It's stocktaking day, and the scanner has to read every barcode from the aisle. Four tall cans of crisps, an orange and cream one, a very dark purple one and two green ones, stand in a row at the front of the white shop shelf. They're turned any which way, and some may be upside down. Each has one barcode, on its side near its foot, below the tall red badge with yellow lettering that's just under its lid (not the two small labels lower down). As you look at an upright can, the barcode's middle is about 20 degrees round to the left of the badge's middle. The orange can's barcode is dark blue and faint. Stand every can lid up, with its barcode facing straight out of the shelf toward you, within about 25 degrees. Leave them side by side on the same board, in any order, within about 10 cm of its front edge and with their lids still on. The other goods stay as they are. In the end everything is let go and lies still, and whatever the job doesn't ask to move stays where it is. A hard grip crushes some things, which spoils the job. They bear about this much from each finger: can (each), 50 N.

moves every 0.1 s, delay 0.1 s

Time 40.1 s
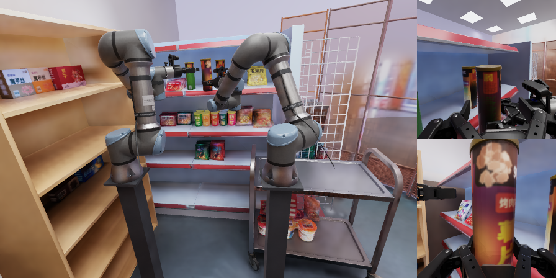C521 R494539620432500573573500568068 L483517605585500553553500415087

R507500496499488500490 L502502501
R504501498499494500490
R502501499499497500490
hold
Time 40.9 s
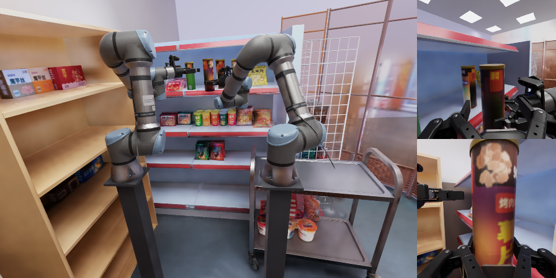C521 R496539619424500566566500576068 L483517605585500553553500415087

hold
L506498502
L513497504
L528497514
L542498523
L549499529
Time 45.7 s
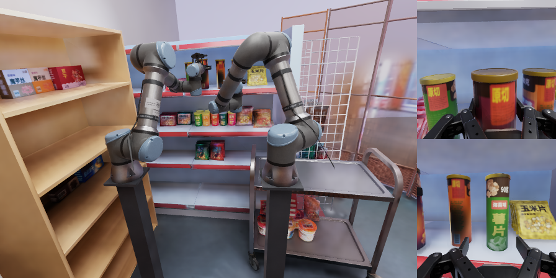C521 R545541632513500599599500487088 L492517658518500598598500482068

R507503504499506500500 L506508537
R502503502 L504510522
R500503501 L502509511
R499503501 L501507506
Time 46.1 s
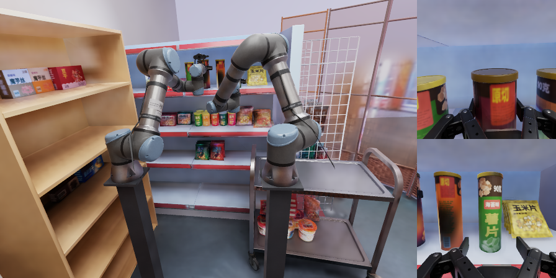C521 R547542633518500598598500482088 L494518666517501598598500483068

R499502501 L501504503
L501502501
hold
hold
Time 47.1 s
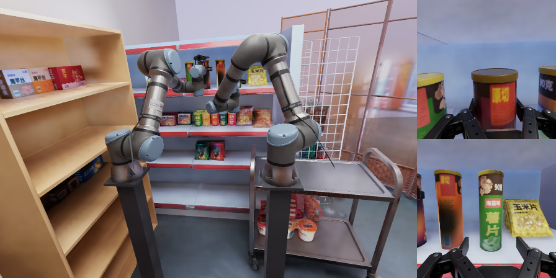C521 R547542634518501598598500482088 L494519667517500598598500483068

R510501548 L499500493500500500519
R511500558 L495500476500500500519
R512500562 L492499459
R511500554 L480497440
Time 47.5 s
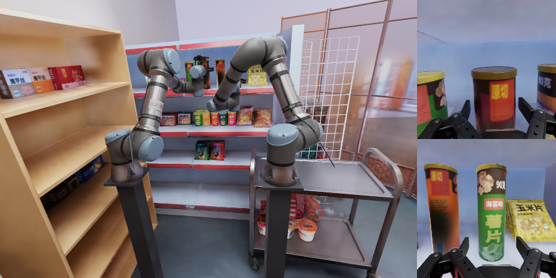C521 R549542643518500598598500482088 L493520665518501598598500482087

R510500545 L470498426
R507500532 L460498428
R505501522 L454498434
R503501513 L461498453
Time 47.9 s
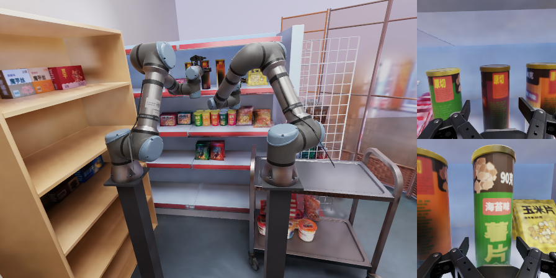C521 R551542656518500598598500482088 L486520648518501598598500482087

R502501507 L470498468
R502500504 L481498482
R501500502 L489498490
L494498495
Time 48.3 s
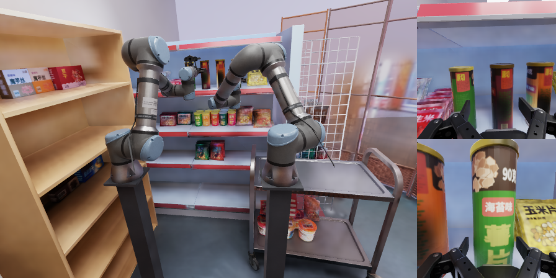C521 R551543657518501598598500482088 L480520641518501598598500482087

L496498497
L497498498
L498498499
L499498499
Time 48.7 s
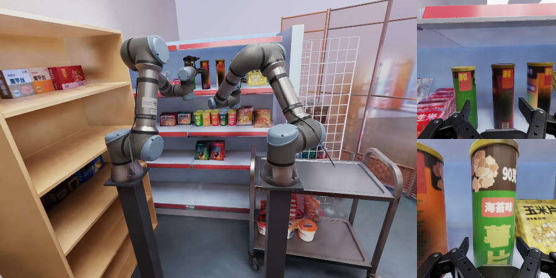C521 R551543658518501598598500482088 L479520640518500598598500482087

hold
hold
hold
hold
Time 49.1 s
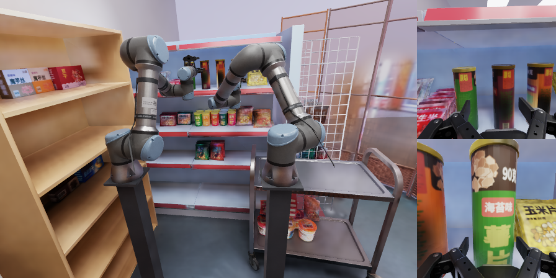C521 R551543658518501598598500482088 L479519640517500598598500483087

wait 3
R500499500501500500460 L501500497500503500500
R500499500501500500460 L502500494500507500500
R500499500501500500460 L506499483500517500500
L507498474500527500500
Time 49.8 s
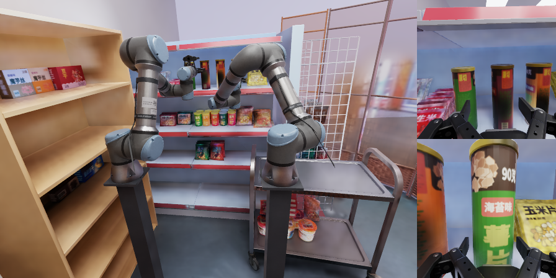C521 R551542657518500598598500482080 L479519639521500598598500479087

R500498500500500500463 L511497462500538500500
R500495500500500500475 L513497453500546500500
R498492490499500500475 L514496446500552500500
R496489480499500500475 L514496441500555500500
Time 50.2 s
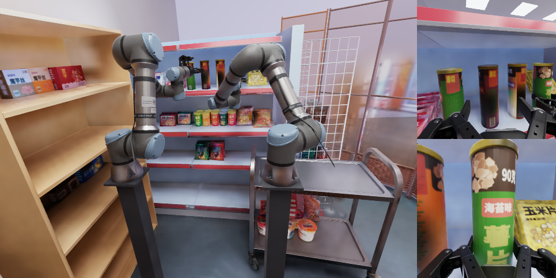C521 R551542657518500598598500482068 L482519631551500586586500449087

R493490457 L514496439500556500500
R489492438 L512496439500555500500
R484495419500498500490 L510497446500549500500
R480496406501496500490 L507497454500542500500
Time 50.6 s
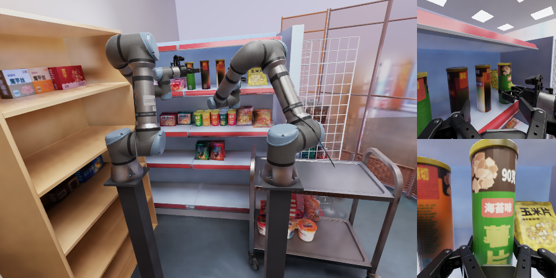C521 R549540647518501598598500482068 L487518617584500554554500416087

R470497403501487500490 L504498467500530500500
R461498403500479500490 L501499478500520500500
R450498420500467500490 L500500488500511500500
R442498435500458500490 L499500494500506500500
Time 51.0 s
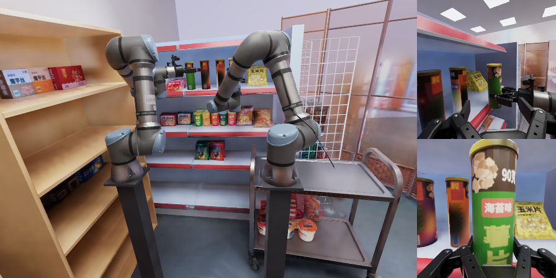C521 R541540624506500600600500494068 L488517609595500532532500405087

R438499458500451500490 L499501497
R436499475500446500490
R436499488500444500490
R437498495500443500490
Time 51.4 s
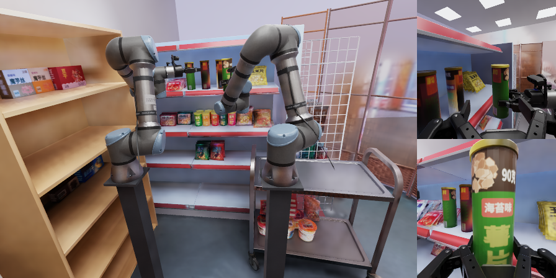C521 R526539615465500594594500535068 L488517608595500530530500405087

R438500500500443500490
R440500502500443500490
R447500502500448500490
R454501502499454500490
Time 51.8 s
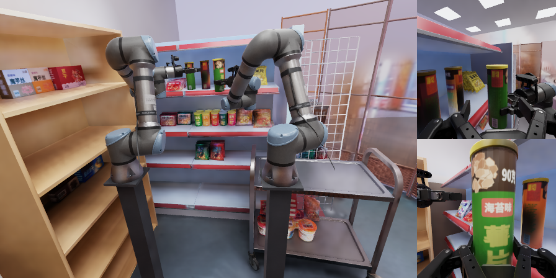C521 R511539616430500571571500570068 L487517608596500530530500404087

R468501501499465500490
R478501500499475500490
R488501500499485500490
R494501500500492500490
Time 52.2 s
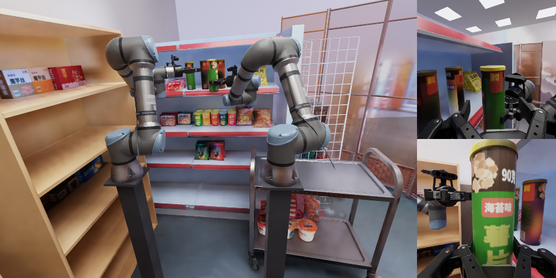C521 R502539616410500544544500590068 L487517609595500530530500405087

R497501500500496500490
hold
hold
hold
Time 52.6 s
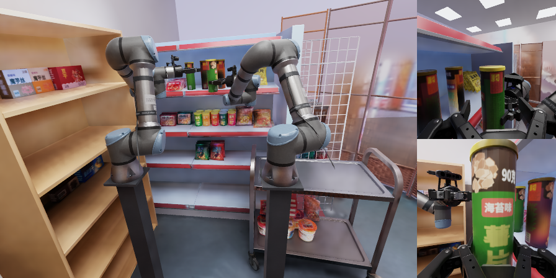C521 R501539616409500541541500591068 L487517609595500530530500405087

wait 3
L507499501
L513498501
L531498507
L545499513
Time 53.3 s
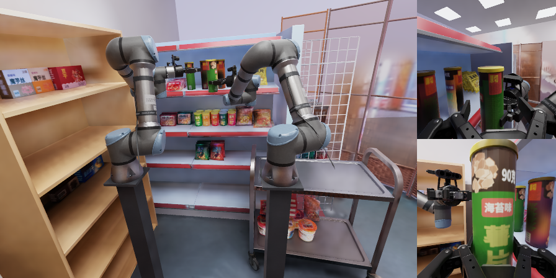C521 R501539616409500540540500591068 L489517608595500530530500405087

L554500517
L558501519
L551501517
L542501515
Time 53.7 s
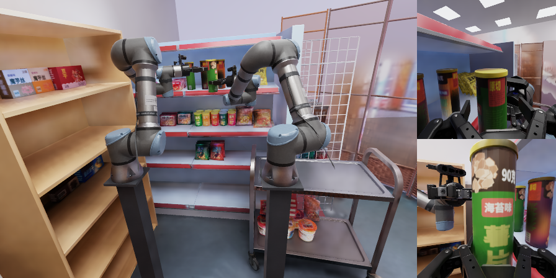C521 R501539616409500541541500591068 L502517612595500530530500405087

L530501511
L520501508
L512501505
L507501504
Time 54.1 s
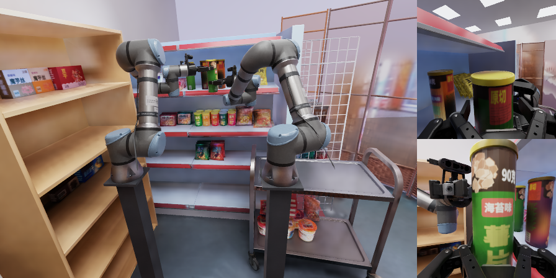C521 R501540616409500541541500591068 L509517614595500530530500405087

L503501503
L502501503
L501501502
L500501502
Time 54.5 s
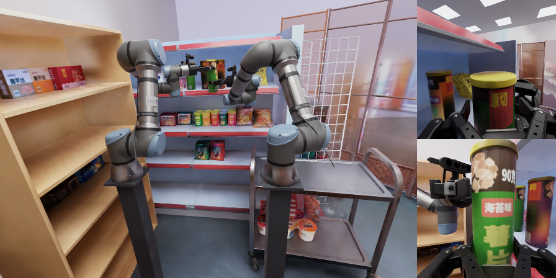C521 R501540616409500541541500591068 L510517615595500530530500405087

L500501502
hold
hold
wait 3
L500500499500500500460
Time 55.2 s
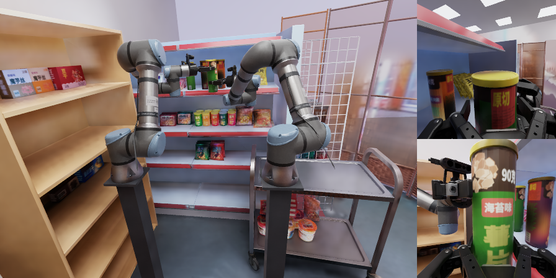C521 R501539616409500541541500591068 L510517615595500530530500405087

L500500499500500500460
L500500499500500500460
hold
L500500500500500500464
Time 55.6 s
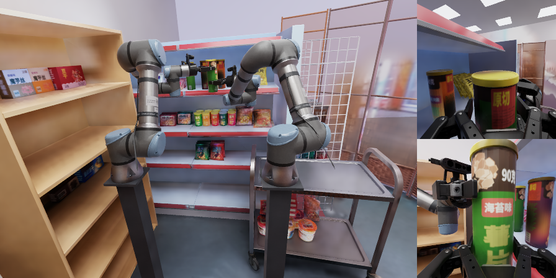C521 R501539616409500541541500591068 L510517615595500530530500405073

L500500500500500500475
L500500500500500500475
R500500500500500500520 L500500500500500500475
R500499500500500500520
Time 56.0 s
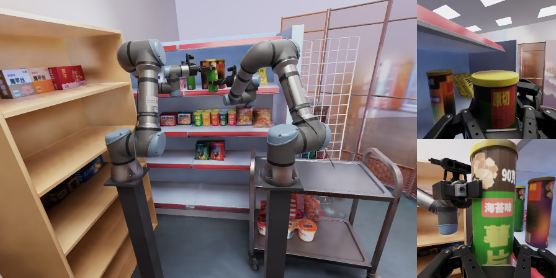C521 R501539616409500541541500591068 L510517615595500530530500405068

R504499499500500500520
R507500497500500500520
R523500490500500500519 L504499499500496500490
R537501484 L507499499500493500490
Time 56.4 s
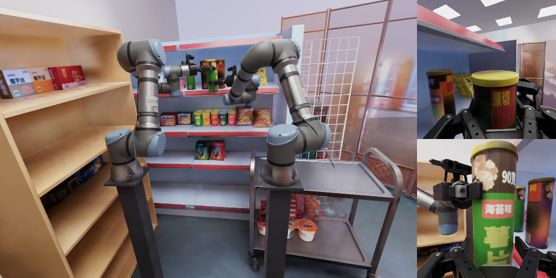C521 R502539616409500540540500591088 L510517615595500530530500405068

R555501480500503500500 L519499497500483500490
R568501477500505500500 L529498496501474500490
R580501478500510500500 L540498495501462500490
R588501480499514500500 L548498493501454500490
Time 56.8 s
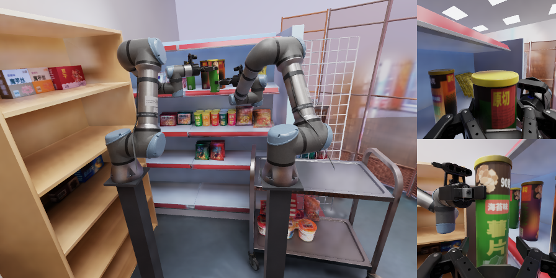C521 R515539611410500543543500590088 L516517615589501545545500411068

R597501482499519500500 L553498493501448500490
R603501484499522500500 L555498493500445499490
R606501485500524500500 L559498506500443499490
R606501485500524500500 L563499518500442499490
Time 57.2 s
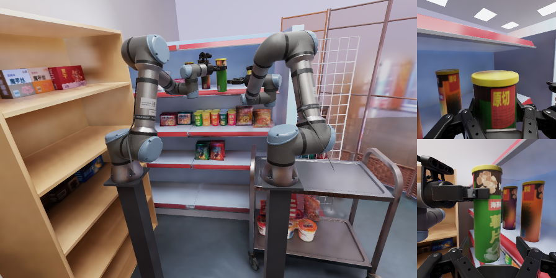C521 R535539608416500554554500584088 L527517615569500573573500431068

R593501487500521500500 L562499541500447500490
R581501488500518500500 L561500561500452500490
R557501492500513500500 L553501578500464500490
R539501494500509500500 L543502589500476500490
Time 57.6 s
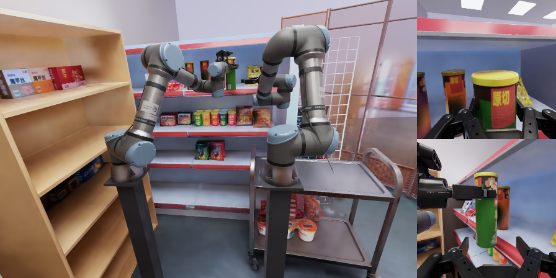C521 R560539604428500570570500572088 L542516627529500596596500471068

R522501497500505500500 L531502589500486500490
R512501498500503500500 L523502588500493500490
R506501499 L515504573500496500490
R503501499 L509506557
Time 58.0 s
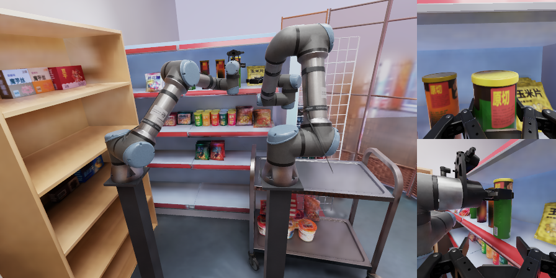C521 R565539604431500572572500569088 L550516645519500598598500481068

R502501500 L506508537
L503510523
L501509512
L500508507
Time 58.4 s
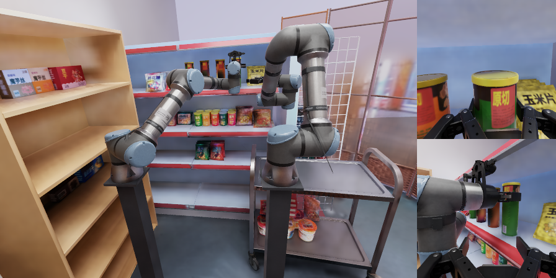C521 R566539603431500573573500569088 L552518656517500598598500483068

L500505504
L500503502
L500502502
hold
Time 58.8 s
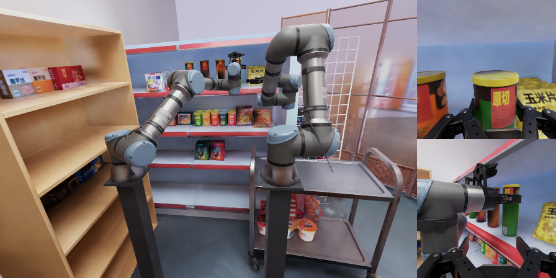C521 R566539603432500573573500568088 L552519657517500598598500483068

hold
hold
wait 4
L500500500500500500519
L500500500500500500519
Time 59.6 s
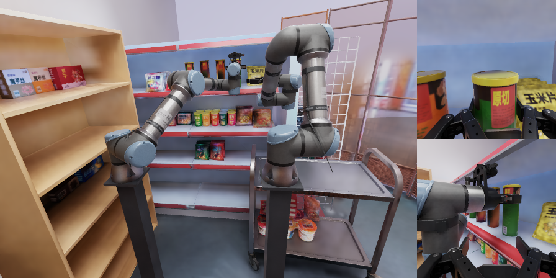C521 R566539603432500573573500568088 L552520657517500598598500483068

L499500496500500500519
L498500492500500500519
L495500476500500500519
L492497459
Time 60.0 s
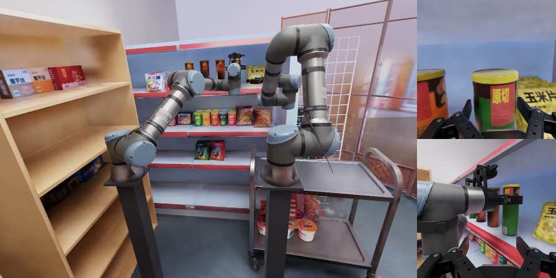C521 R566539603432500573573500568088 L551521657517501599599500483087

L490496438
L487496422
L487496423
L487497429
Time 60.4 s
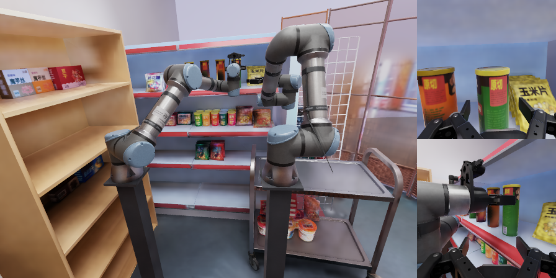C521 R566539603432500573573500568088 L549520645517500599599500483087

L490497447
L493497464
L496497478
L498497488
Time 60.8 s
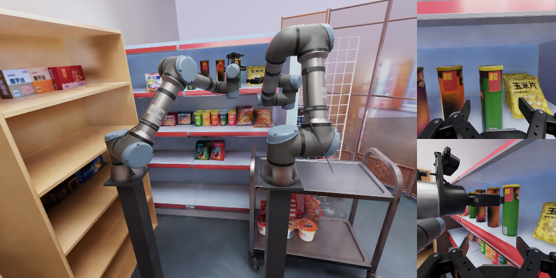C521 R566539603432500573573500568088 L547520631517500599599500483087

L499497493
L500497496
L500497497
L500497498
